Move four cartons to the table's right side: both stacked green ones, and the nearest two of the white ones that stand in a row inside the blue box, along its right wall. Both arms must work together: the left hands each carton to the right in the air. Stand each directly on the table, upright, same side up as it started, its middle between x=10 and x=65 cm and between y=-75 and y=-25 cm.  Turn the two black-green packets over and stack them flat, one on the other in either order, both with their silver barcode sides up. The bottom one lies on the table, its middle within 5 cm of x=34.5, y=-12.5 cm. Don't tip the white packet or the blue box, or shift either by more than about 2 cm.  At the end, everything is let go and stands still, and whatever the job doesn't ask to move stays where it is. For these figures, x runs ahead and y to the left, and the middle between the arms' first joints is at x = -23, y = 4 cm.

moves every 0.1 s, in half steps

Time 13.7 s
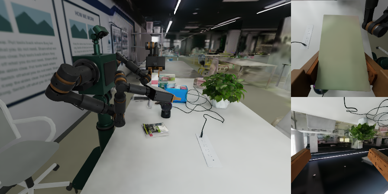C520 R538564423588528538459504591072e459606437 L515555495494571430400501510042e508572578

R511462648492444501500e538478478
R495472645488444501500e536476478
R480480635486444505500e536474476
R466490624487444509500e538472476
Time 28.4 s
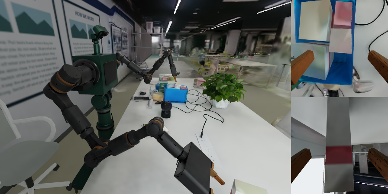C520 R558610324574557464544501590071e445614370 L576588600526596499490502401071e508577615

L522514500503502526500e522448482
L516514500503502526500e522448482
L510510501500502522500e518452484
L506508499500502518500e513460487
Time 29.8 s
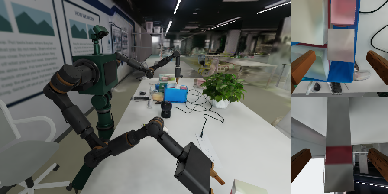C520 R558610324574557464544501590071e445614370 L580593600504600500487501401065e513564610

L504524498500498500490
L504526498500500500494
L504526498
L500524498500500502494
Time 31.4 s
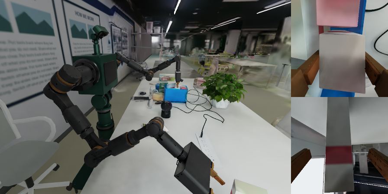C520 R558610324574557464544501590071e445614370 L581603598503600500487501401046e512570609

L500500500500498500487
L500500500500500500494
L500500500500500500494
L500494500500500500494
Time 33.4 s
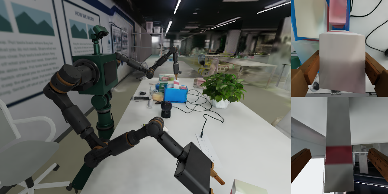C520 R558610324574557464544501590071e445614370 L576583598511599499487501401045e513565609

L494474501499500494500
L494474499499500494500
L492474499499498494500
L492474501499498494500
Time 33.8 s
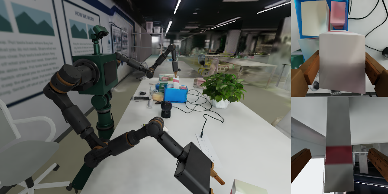C520 R558610324574557464544501590071e445614370 L575577598516599499487501401045e513564609

L492474501499500494500
L492474499499500494500
L492472499497500494500
L492472501
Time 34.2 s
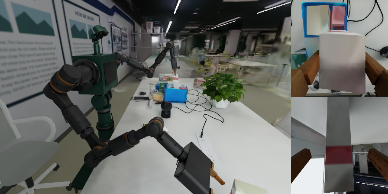C520 R558610324574557464544501590071e445614370 L573571598519598498487500401045e514563609

L494474501499500494500
L494474501499500494500
L492474501499500494500
L492472499
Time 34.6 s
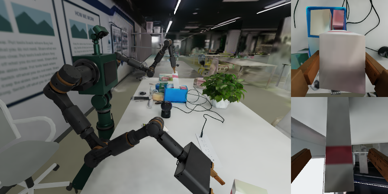C520 R558610324574557464544501590071e445614370 L571566598523597497487500401045e514561609

L492472499499500494500
L492472501499500494500
L492474499499500494500
L496484498
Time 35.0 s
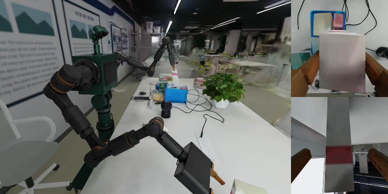C520 R558610324574557464544501590071e445614370 L570561598527596497487501401045e514560609

L500496500
hold
hold
L500498480500506500500e501498492
L496494422500526498500e503494474
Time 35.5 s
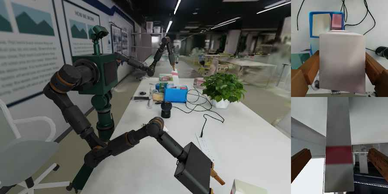C520 R558610324574557464544501590071e445614370 L569560594527596496482500402045e515559607

L486492349502552498500e505490449
L462490289504574496500e504484425
L424490250504588498500e501480409
L380496237504598500500e496476398
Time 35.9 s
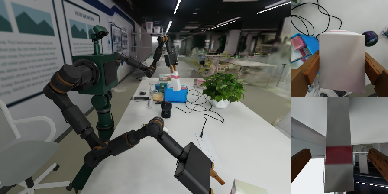C520 R558610324574557464544501590071e445614370 L557559548522596483432503427045e515555591

L340504249506600501500e489474395
L309510282508596503500e483472395
L300516330511588505500e478470404
L315518378513576507500e476474418
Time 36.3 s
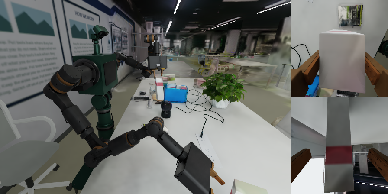C520 R558610324574557464544501590071e445614370 L523561509507597478402502480045e512551573

L355516422511556505500e479478436
L412510461506532503500e486488463
L467504487502512500500e495494486
L496502496
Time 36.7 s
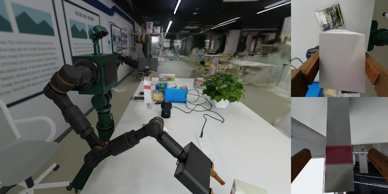C520 R558610324574557464544501590071e445614370 L502563498499598483400500508045e509548564

L500500500
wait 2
R506502521504496502500e505500506
R520504578510486503500e518500522
R536498653519470506500e537498546
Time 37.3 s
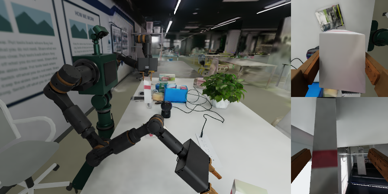C520 R560612335574561473537496593071e448614374 L502563498499598483400500508045e509548564

R544486731527452507500e555494567
R534464792531436507500e565488586
R502438836527420507500e569478602
R495452702514450503500e543484562
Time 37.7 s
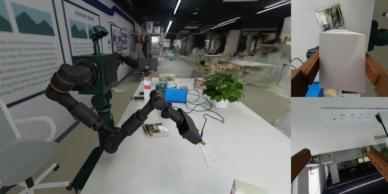C520 R564606390572567517496479598071e459612389 L502563498499598483400500508045e509548564

R467436706510444501500e541478566
R412406799508410501500e554464599
R438424701506440495500e536474573
R411426674501438492500e529472571
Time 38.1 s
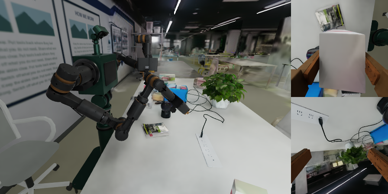C520 R550589440553565554448475581071e469605406 L502563498499598483400500508045e509548564

R346406725495406486500e536456597
R316392720490398477500e535444609
R321416657487410475500e524448596
R346438606487424475500e514454581
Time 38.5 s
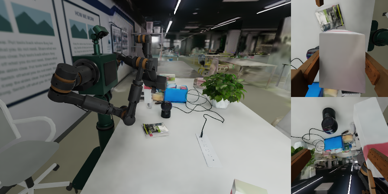C520 R514571478516566573405491530071e474596425 L502563498499598483400500508045e509548564

R384460564488444479500e508464559
R433478535493468487500e504478536
R475492513497488494500e501492514
R494498503
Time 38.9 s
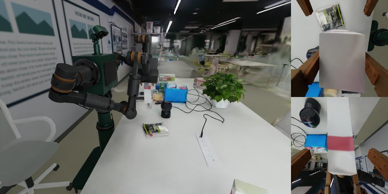C520 R502567485507568573400499510071e475592432 L502563498499598483400500508045e509548564

hold
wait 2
R500504504
R499506508500498498500
R499510514497496494494 Le483526472
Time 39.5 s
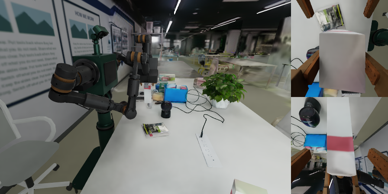C520 R502568486507569572400501508070e474592432 L503563499500599483400501508045e509548564

R500514520497494494494 Le478532464
R500518520498496496493 L493502495
R500520520500500498495
R500518518 Le481524470
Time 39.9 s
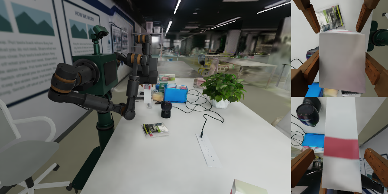C520 R502571490508569572400504507063e472595433 L502563498499598483400501508045e507551560

R500518518 Le476528462
R502518518 L496500496
R502516516
R500516516
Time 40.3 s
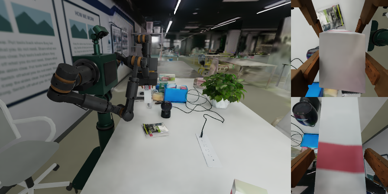C520 R502575494508569572400504507062e470597434 L502563498499598483400501508045e505554557

R500516516 Le477522468
R502516516 Le474522466
R502516516 L496500496
R499510510498498502494
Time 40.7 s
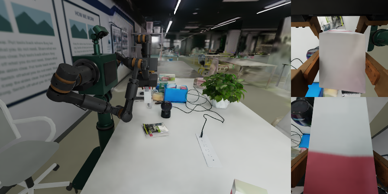C520 R502578497507569572400504506061e468599434 L502563498499598482400500508045e502556554

R498502502498498502494
R500500500500500500487 Le484512480
R500500500500500498487 Le484512480
R500500500500500500487
